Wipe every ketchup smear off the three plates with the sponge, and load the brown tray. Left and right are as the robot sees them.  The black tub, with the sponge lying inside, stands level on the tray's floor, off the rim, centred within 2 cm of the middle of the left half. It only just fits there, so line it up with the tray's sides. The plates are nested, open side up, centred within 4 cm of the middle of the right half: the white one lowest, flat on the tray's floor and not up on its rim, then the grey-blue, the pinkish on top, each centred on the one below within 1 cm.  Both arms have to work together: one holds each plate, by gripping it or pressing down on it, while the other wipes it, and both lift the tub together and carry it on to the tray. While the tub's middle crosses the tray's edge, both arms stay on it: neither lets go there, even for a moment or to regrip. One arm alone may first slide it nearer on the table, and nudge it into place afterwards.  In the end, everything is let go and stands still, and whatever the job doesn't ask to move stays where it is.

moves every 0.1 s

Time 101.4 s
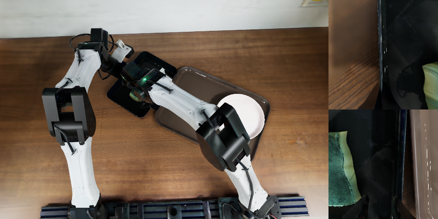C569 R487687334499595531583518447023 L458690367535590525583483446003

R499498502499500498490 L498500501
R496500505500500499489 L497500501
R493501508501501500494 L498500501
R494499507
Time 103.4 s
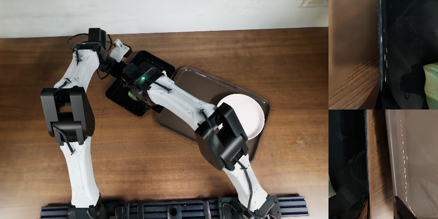C569 R491688330507597523584507446027 L456690368534590527584484448003

R493475511508500506500
R494473511507500506500
R494471511507500506500
R494471511507500506500
R493471510507500506500
R493471510507500506500
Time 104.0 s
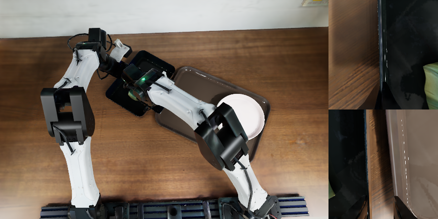C569 R490688330506597524584508446027 L456690368534590527584484448003

R494472510507500506500
R494475510506500505500
R497485507504500503500
R498495505
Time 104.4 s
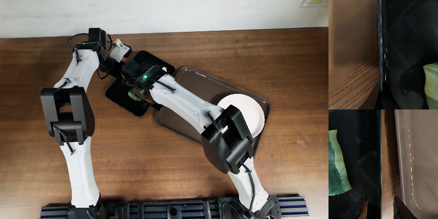C569 R489682332502596528583514447027 L456690368533590527584484447003

R499499504
R499499504
R499499503
R499499503
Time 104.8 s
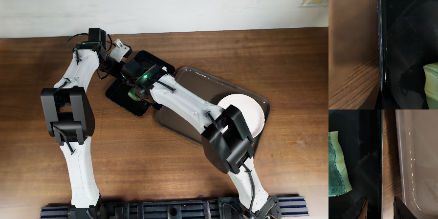C569 R489682332502596529583514447027 L456690368533590527584485447003

R499499502
hold
hold
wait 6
R501504499
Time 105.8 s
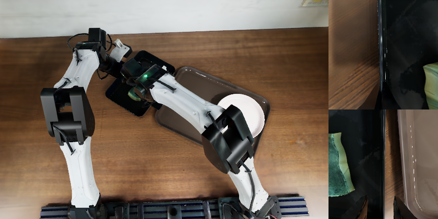C569 R489681333501596530583515447027 L456690368533590527584485447003

R501507499
R503512497
R505517495
R507521493497500497500
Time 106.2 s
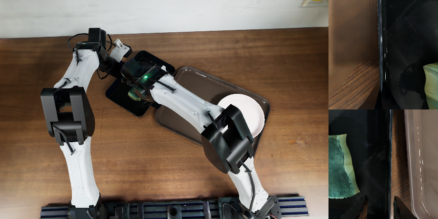C569 R488683334499595532583519447027 L456690368533590527584485447003

R507521493497500497500
R506523493497500497500
R506524493497500497500
R506522493496500496500
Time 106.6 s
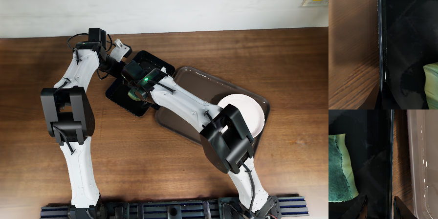C569 R487685334498594533583520447027 L456690368533590527584485447003

R505523493496500496500
R504524494496500496500
R504527494496500496500
R504528494496500496500
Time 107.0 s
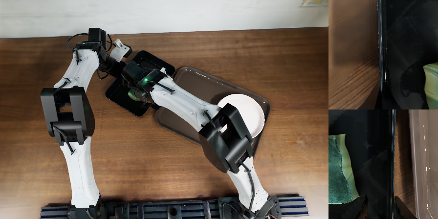C569 R487686335498594533583520447027 L456690368533590527584485447003

R504527493495500496500
R504525492495499496500
R504524492495500496500
R504521493496500496500
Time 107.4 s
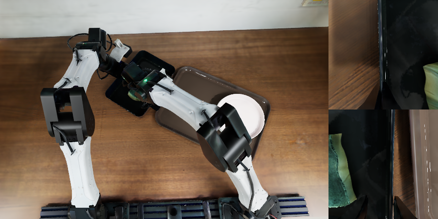C569 R487687335499594533583519447027 L456690368533590527584485447003

R503520493496500497500
R503519493496500497500
R504519493496500497500
R503517493496500497500
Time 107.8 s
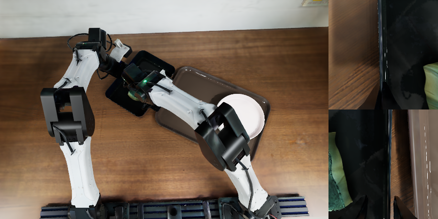C569 R487690334500595531583517447027 L456690368533590527584485447003

R503511494497500498500
R502507495
R501503496
R500502497
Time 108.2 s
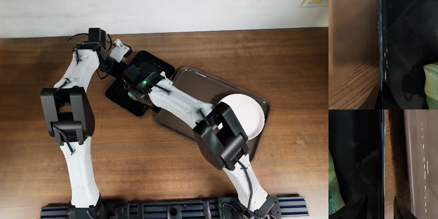C569 R488692334501595530583516447027 L456690368533590527584485447003

R500501498
R500501498
R500501498
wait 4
R500500500500500500472
R500500500500500500472
R500500500500500500492
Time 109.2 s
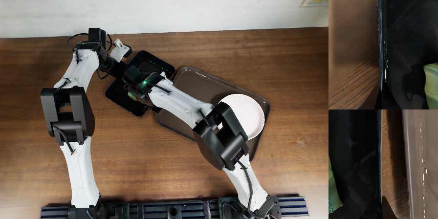C569 R488692333502596529583515447003 L456690368533590527584485447003

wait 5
R500494500 L500494500
R500489500 L501489500
R500478500 L501478502
R499467501 L501467502
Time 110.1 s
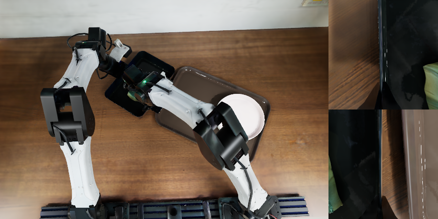C569 R488691332501596527583514447003 L456689367533591524584484448003

R503461503 L505460503503500499498
R507459504505500500498 L509456505505500499498
R521465500505498500498 L522462500505498499498
R533469497506497500498 L533465496506497499498
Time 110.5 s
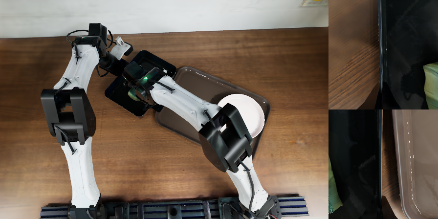C569 R489686331501597525583513446003 L458685365533592521583482448003

R532473497505496499498 L530468494506496499498
R532476497505495500498 L528471492506495499498
R533480496505494501498 L529474491506494500498
R534481494504495501498 L530477490505495500498
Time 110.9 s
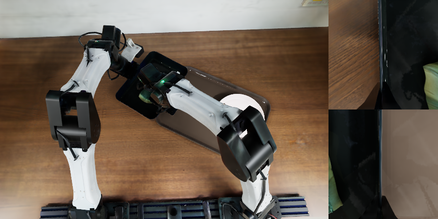C569 R501684328502597526584513447003 L469683362533592523584482449003

R536480494504494501498 L532477488504494500498
R536482494505494501498 L531477488505494501498
R532482495505494501498 L528477489505494501498
R534482495504494501498 L530478489505494500498
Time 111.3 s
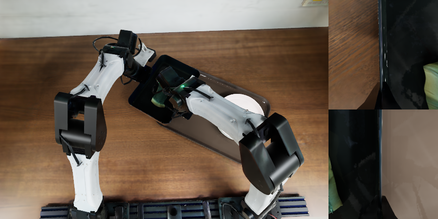C569 R515684324501597526585512449003 L482683357533592523585482451003

R536483495505493501498 L531479489505493501498
R532484496504494501498 L527480490505494501498
R533485495505494501498 L528481489505494501498
R531487496505494501498 L526483490506494501498
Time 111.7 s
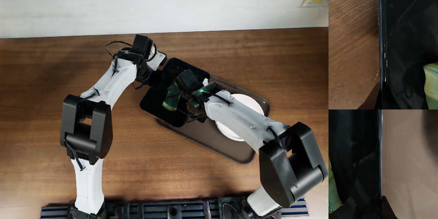C569 R526684320500597525587513452003 L492683352532592524587482454003

R525487497505495501498 L521483493506495501498
R521488499505496501498 L518485495506495501498
R517490501505496502498 L514485497506496502498
R517490500505496502498 L514486496506496501498
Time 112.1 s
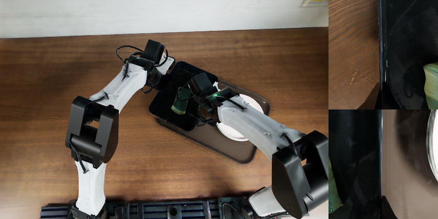C569 R534685318500597525587513453003 L500684349531592524588482455003

R511489501505497501498 L510485499506497501498
R509489502505497501498 L507486499506497501498
R508489503505497501498 L506485501506497501498
R509489503505497501498 L507486500506497501498
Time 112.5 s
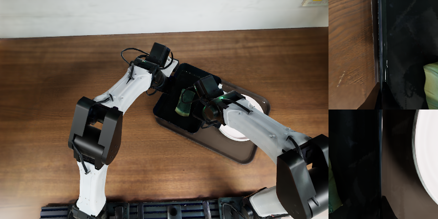C569 R537686317499597525588513454003 L503685348531592524588482456003

R509489503505497501498 L507485500506497501498
R508489503505498501498 L506486500506497501498
R507489503505498501498 L506487501506498501498
R507489503505498501498 L506486501506498501498
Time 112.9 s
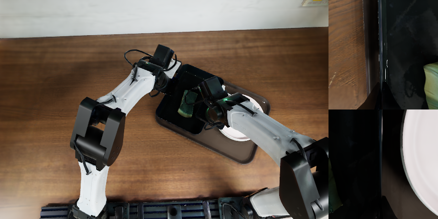C569 R540687316499597525588513454003 L505686347530592525588483457003

R505489504505498501498 L504486502506498501498
R503488504505498501498 L502486503506498501498
R501488505505498501498 L501486503506498501498
R501488505505498501498 L500486503506498501498
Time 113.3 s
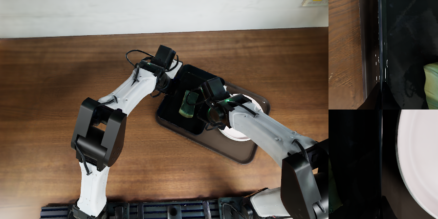C569 R541687316499597525588513454003 L506686347530592525588483457003

R501488505505498501498 L500486503506498500498
R501488505505498501498 L500486503506498500498
R499488505505499501498 L500486504505499501498
R498490505504499502498 L499488504504499501498
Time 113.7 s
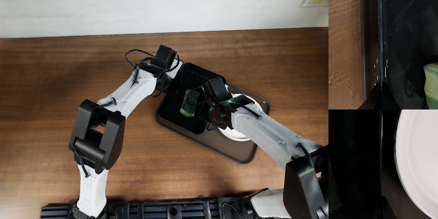C569 R542685316499596528589514456003 L506683347530591528589484457003

R498494503 L499494503
R498497502 L499499502
R498499501
R498499501
hold
R498499501
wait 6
R499501500 L499503500
R498503500 L499505500
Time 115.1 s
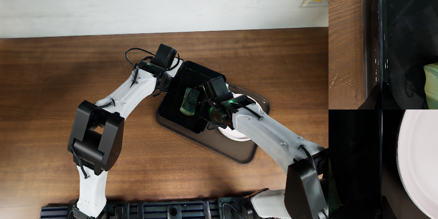C569 R542684317498595530589515456003 L506682348530591530589485457003

R498508499 L499509499
R498512499 L499514498
R499511497 L498515496
R499513497 L498516496
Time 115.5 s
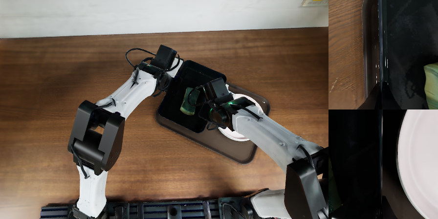C569 R542685318498595532589516456003 L507683348530590532589486457003

R498514497 L497518496
R498515497497500500498 L497519496497500501498
R498516496496500500498 L497521495496500501498
R499518496496500500498 L497523494496500501498
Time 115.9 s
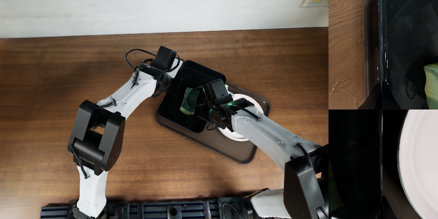C569 R542687318498594533589517457003 L506684349530589534589487457003

R500518496496500500498 L498523494495500501498
R500517495496500500498 L498523493495500500498
R500516494496500499498 L499522493495500500498
R500515494495500499498 L499522493494501500498
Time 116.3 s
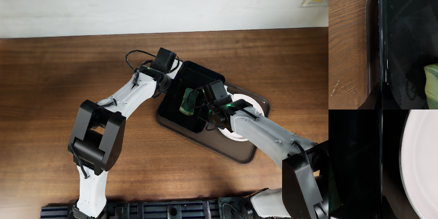C569 R541688318497594533589518457003 L506685349529589535589487457003

R501513494495500499498 L499520493494501500498
R501513495496500499498 L499520493494501500498
R501513494496500499498 L499519493494500500498
R501513494496500499498 L499519493494500500498
R501510495496500499498 L499517494495500500498
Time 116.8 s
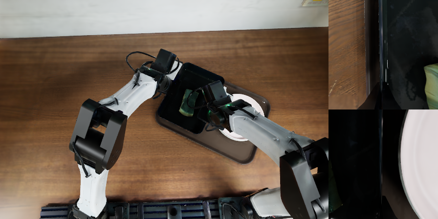C569 R541690318497595531588517456003 L506688349529590533589487457003

R502506496 L499511495496500500498
R502502499 L499506497
R502500499 L500503498
L500503498
L499503498
L499502498
L500502498
L500502498
L500502498
L500502498
L500502498
L500501498
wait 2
R499500500500500500517 L500501499500500500524
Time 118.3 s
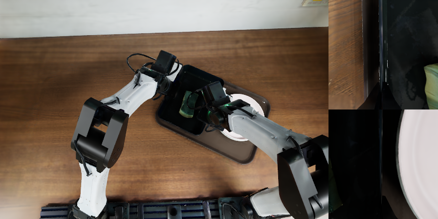C569 R541692317497596529589516456005 L506690348529591531589486457007

R498500501500500500517 L500501499500500500524
R499500501500501500511 L500500500500500500515
L500496502
R499499502 L500497502
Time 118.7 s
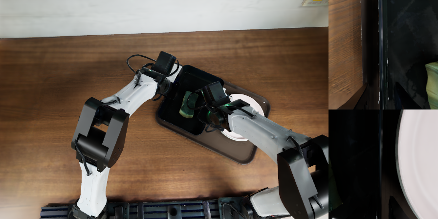C569 R541692317497596529589516456018 L506691347529591530589485458025

R499499502 L501497502
R499496503 L501494502
R499492503 L500490502
R498483504 L500482502
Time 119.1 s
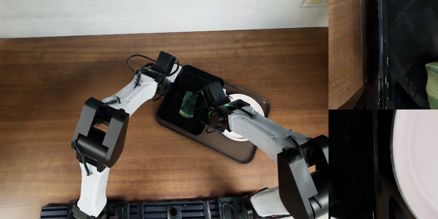C569 R542692315498597526589513456018 L506691347529591529589485458025

R497473507503500501500 L501472504
R496464510505501502500 L502462507504500499500
R496459510506501502500 L504452512507500498500
R500460508505500502500 L503444514509500497500
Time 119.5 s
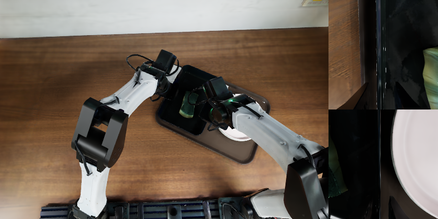C569 R542683315499597526589513456018 L505689343526594522590485458025

R504461506505499502500 L502438513510500496500
R516466502504498502500 L494437505510500496500
R527470498504496501500 L487439498510500496500
R532474497504496501500 L482446494509500497500
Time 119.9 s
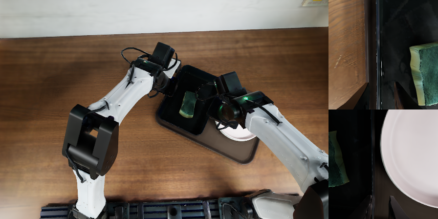C569 R548674313497596527589515457018 L502676342528593526590485459025

R533478494504494501500 L475456485507501498500
R535483489502492500500 L473465480505502499500
R537486485500491500500 L472466477505503499500
R524492488500492500500 L482470486506503498500
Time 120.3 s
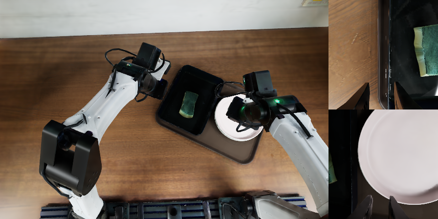C569 R560667311496595530590516460018 L493669336528592527590485460025

R523492489500492500500 L485471489506503498500
R527492486499492500500 L485474487505503499500
R533490485500492500500 L483474485504503499500
R524490491502492500500 L487474490505503499500
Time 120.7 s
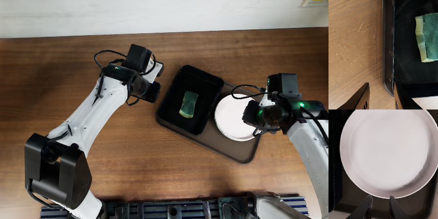C569 R570664307495596528592515463018 L488665331528592526590484460025

R518490493502492500500 L492477494506503499500
R516491494501493501500 L495482495505503499500
R516490496502494501500 L495484495505503499500
R514488500503495500500 L495484497505502499500
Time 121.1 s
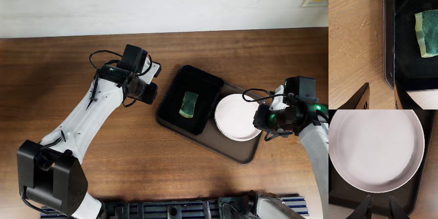C569 R576663303493597525593515467018 L487664329528592527590484459025

R511487502504495500500 L496483497505502499500
R509487503504496500500 L497483498505502499500
R506489503504497500500 L497484498505502499500
R506489503504497500500 L498485499505502499500
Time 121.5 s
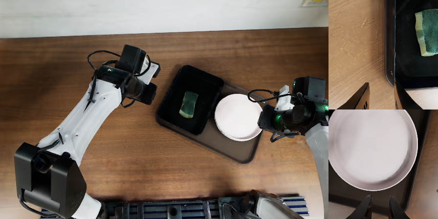C569 R578662302493596525594515470018 L486663329528592527590484459025

R508489503504498500500 L498485499505502499500
R509488502504498500500 L499485499505502499500
R508488503504498500500 L499485500505502499500
R505490504504499500500 L499487501504502499500
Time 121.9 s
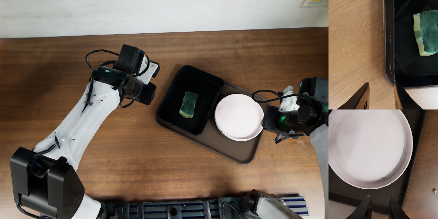C569 R581661302492596526595515471018 L486660329529591529590485458025

R503491505504499500500 L499493501
R502492504503499500500 L500498501
R503492504503500500500
R503492504503500500500
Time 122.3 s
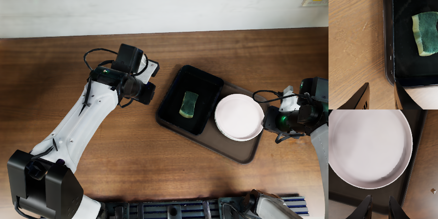C569 R581661302492596526595515472018 L485659329529591530589485457025

R502492505503500500500
R501493504
R501496502
R501498501
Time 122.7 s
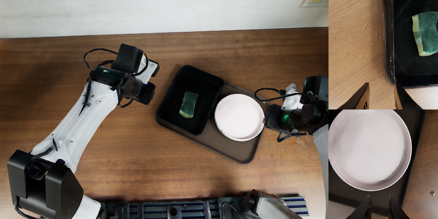C569 R581659303492596528595516473018 L485659329529591530589485457025

hold
hold
hold
hold
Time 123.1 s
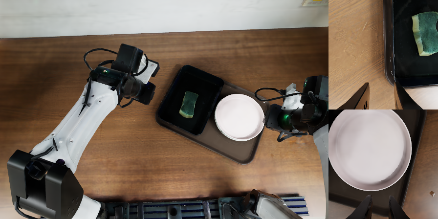C569 R581659303492596528595516473018 L485659329529591530589485457025

hold
hold
hold
hold
